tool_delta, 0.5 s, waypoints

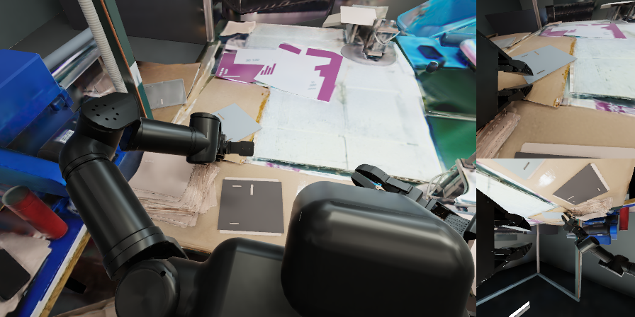R 319 579 409, -68 0 73, 1 -100 0, 29. L -60 769 668, 8 75 66, -8 66 -75, 23. Camera 802, 0 78 62, 100 0 0

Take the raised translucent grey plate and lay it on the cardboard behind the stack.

R500500500501499499501 L499503462501500500501
